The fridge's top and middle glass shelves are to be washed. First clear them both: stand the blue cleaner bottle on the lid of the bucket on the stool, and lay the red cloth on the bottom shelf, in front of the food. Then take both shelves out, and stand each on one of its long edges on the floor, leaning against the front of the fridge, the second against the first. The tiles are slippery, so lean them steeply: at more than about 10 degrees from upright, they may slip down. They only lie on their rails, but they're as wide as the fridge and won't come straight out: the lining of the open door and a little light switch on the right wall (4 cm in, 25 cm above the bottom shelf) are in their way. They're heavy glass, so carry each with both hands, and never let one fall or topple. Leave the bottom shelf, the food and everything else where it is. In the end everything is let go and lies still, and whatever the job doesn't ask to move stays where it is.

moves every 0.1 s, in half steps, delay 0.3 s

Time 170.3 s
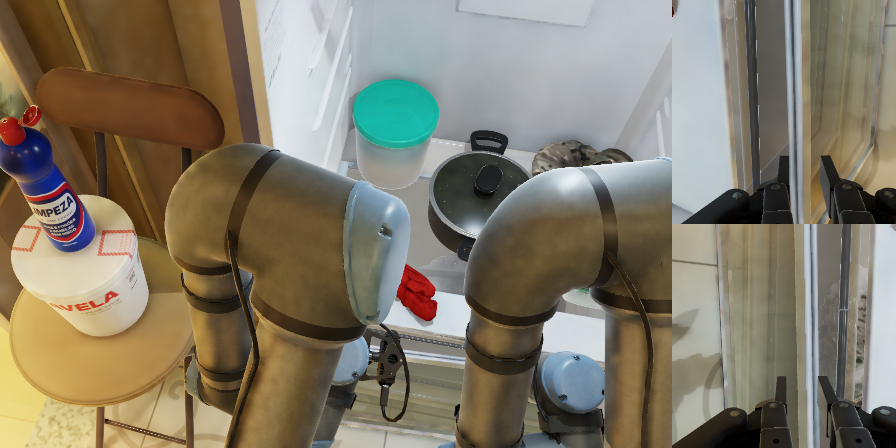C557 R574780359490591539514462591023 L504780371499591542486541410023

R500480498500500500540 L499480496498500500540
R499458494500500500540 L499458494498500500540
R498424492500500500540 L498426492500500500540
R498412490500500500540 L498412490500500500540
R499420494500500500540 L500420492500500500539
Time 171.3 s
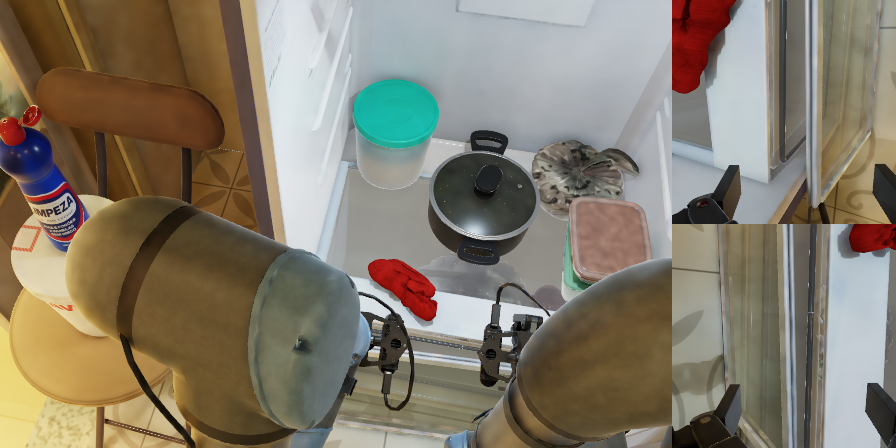C557 R573761357490591539514462592087 L504762368499591541486541410087

hold
hold
hold
hold
hold
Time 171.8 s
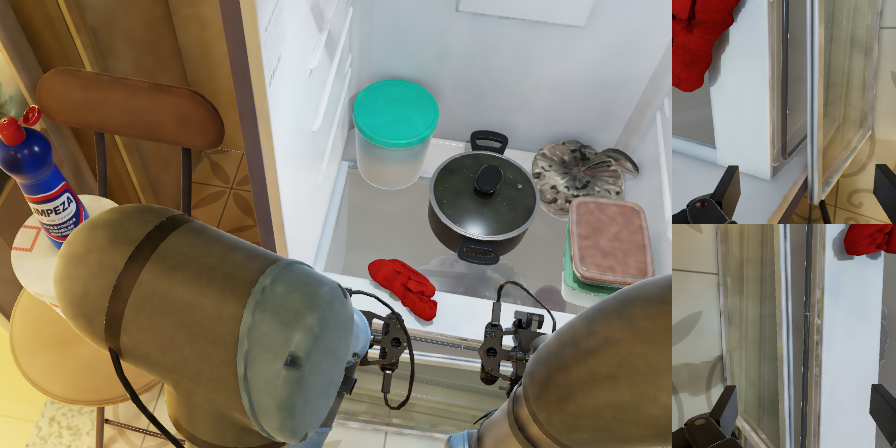C557 R573761357490591539514462592087 L504762368499591541486541410087

hold
hold
hold
hold
hold
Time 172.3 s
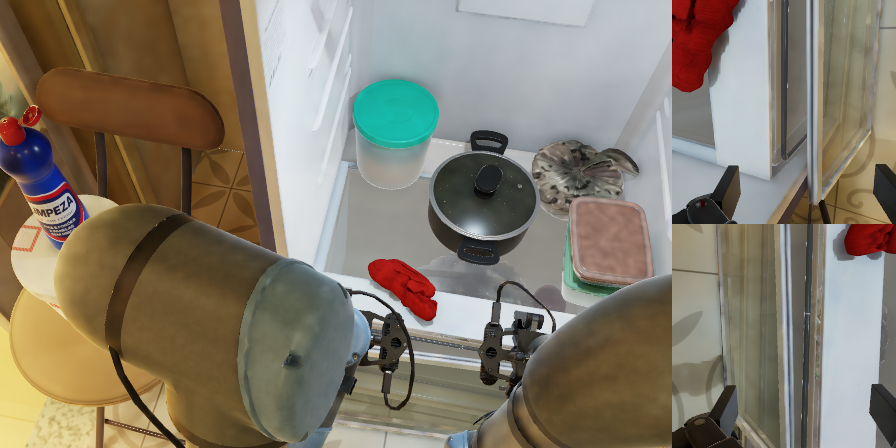C557 R573761357490591539514462592087 L504762368499591541486541410087

hold
hold
hold
hold
hold
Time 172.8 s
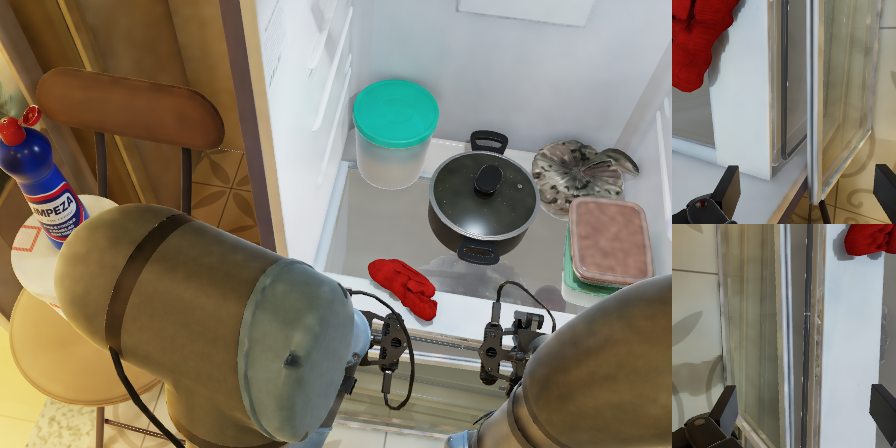C557 R573761357490591539514462592087 L504762368499591541486541410087

done
